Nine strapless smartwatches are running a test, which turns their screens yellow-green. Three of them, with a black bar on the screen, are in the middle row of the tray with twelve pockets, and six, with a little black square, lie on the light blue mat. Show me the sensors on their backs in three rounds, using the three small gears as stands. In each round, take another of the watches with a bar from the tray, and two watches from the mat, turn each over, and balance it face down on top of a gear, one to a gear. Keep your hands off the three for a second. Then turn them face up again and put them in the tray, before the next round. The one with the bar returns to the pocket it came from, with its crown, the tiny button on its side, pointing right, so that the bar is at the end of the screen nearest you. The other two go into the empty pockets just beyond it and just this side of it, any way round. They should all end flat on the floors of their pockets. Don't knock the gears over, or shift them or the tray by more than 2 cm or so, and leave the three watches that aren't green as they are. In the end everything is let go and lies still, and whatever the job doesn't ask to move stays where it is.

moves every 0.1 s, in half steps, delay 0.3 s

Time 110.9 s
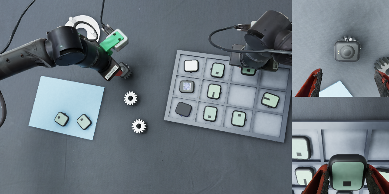C574 R530694299500600501597501478037 L438691307510599509567500426058

R494568498 L510564498
R494554498 L511552496
R496530499 L508530499
R497514500 L506516499
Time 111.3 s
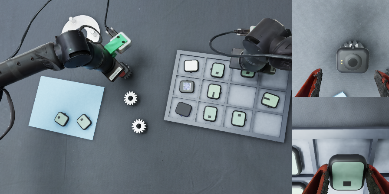C574 R530706299500600500597500478037 L438702308509599509567501426058

R497506503502498501514 L506504499500500497471
R497502503502498501509 L503502500500500497471
R497500503502500501505 L502500501501500498483
L500500500501500498487
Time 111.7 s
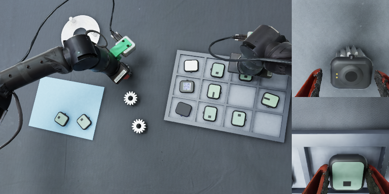C574 R530710299500600500598500478040 L439706307509599509567500426046

R500488500 L500492500500500500487
R500476500 L500482497500500500487
R491460498501494506500 L498464496498498496490
R488446498501490511500 L495448496498498490490
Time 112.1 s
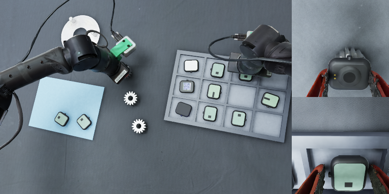C574 R529710299500600500598500478046 L440706307510599509567500425043

R465444495504472527508 L497442497490494474490
R446446490509456540508 L501446493481490459490
R429446487516448551505 L499446489470484448490
R423442487521444557500 L500444484459478442490
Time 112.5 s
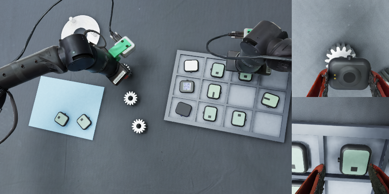C574 R525702299491600501599509490049 L442699304519598503567490426043

R422440486528444558500 L500444487457468442490
R422442486533448557500 L499448489455462444490
R418442483539452557500 L501452483457460442490
R418444483542456557500 L501456480459458442490
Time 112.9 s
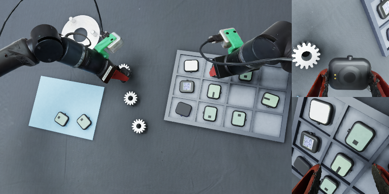C574 R508691297452588503583544535053 L447687299557581484562445444043

R419448479547460556500 L500458474465458441490
R418448481550466556500 L500460474468456441490
R418448481553472555500 L498466473473462445490
R415450481555476557500 L496472473477468448490
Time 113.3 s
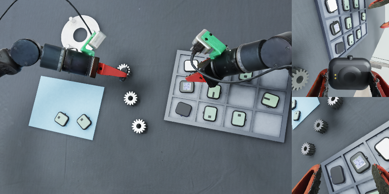C574 R490678295420560505541549576053 L451675296589543487540411478043

R417456479551482551500 L496482479483478461490
R420460482545488546500 L498490483486486473490
R430474488532494536500 L499494492491492485490
R436486490524496527500 L499496494495496493490
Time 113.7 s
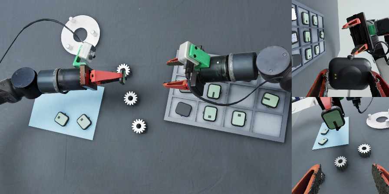C574 R475667292403522506510520597053 L452667291600507505507400497043

R451498494513498516500 L498498499
R463504496504498508500
R480504499
R490504500
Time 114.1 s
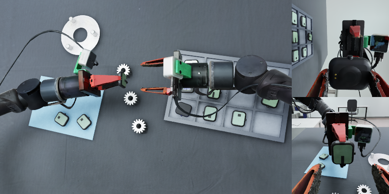C574 R463663290400502505505500600053 L452666290600500509500400500043

hold
hold
hold
hold
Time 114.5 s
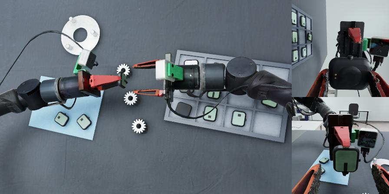C574 R460663289400501504504499600053 L452666290600500509500400500043

R486508502
R469514503
R453514501
R446512500497498500500
R460506499
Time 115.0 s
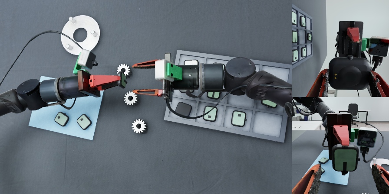C574 R458665290400501505505499600053 L452666290600500509500400500043

R477502500
R492500501500500500470
R499502502500502500470
R499502502500502500483
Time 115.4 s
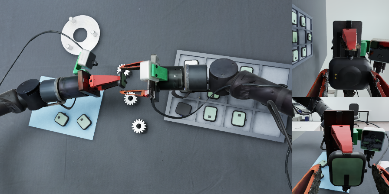C574 R450666290400500504504500600053 L452666290600500509500400500043

R500502500498500499487
R500502500498500499488 L498498499500502500516
R500500500500500500488 L498500499500502500516
R510500500 L489500501500500500512
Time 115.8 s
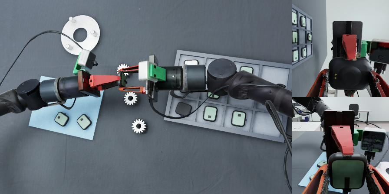C574 R450666290400500504504500600037 L452666290600500509500400501043

R520500498 L480500502
R537502499494500495490 L466504501496500505500
R554504500488502490490 L456506498492502509500
R574512498473504473490 L448514492483506527496
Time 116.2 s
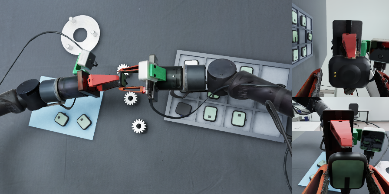C574 R450666290400500504504501600037 L451666290600500509500400501058

R583516492457506461490 L446522485475510541500
R597516498450514450490 L443522482474512551500
R604518498444518445490 L440524482474512558500
R607518498447526445490 L441524481477508561500
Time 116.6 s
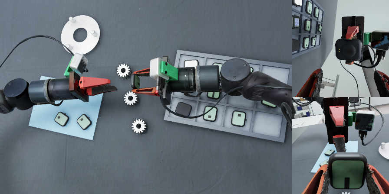C574 R462671288402518503507524597037 L442671287598518502518403517055

R603518496451528443490 L443522482481506562500
R603520490452534441490 L443524478484500562500
R602520494457540442490 L445524479490496561500
R600520493461546443490 L445524476494492562500
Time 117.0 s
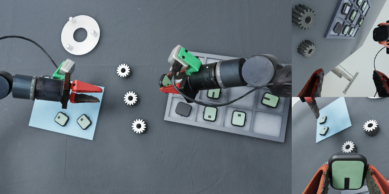C574 R481677287418556503540554574037 L430678281581557488557426535055

R600520493464550443490 L445524476497488562500
R599520492469552442490 L448524476502482558500
R597520493475556442490 L452526474505478558500
R587518493484552446490 L459526475507478555500
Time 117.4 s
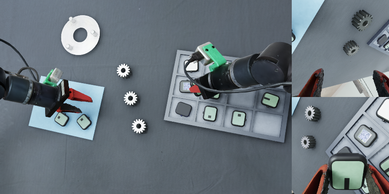C574 R501683285449586502581548534037 L418684276550586487580461546055

R576516494489546453490 L466524478507480549500
R556522494493536464490 L483528479507484536500
R539528496497526472490 L497534482504486527500
R522530495498514483490 L507534485502492514500
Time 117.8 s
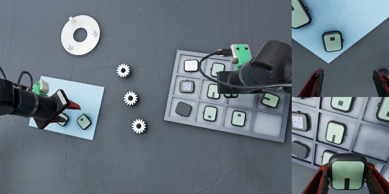C574 R520688283485599500599515491037 L406689272513599496579491561055

R511526496499506492490 L515530491502498507500
R506516499499504494490 L511520496
R504508501 L508512496
R503502503 L503506500
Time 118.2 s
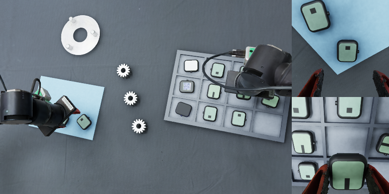C574 R525693283498600500598502479037 L406695270501600500575499566055

R504502501 L500504503
R506500502 L500504503
R506500502 L500504503
R506500502 L500504503
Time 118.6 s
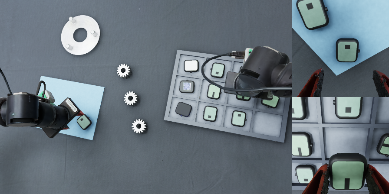C574 R525694283499600500598501479037 L407696269501600500576499565055

hold
hold
hold
hold
hold
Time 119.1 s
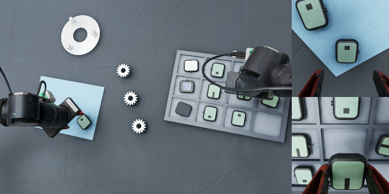C574 R526694283500600500598500478037 L407696269501600500575500566055

R500514500
R497528500
R496554499
R493570499
R494566495 L500512500
R492552494 L503526500
R494530498 L504550495
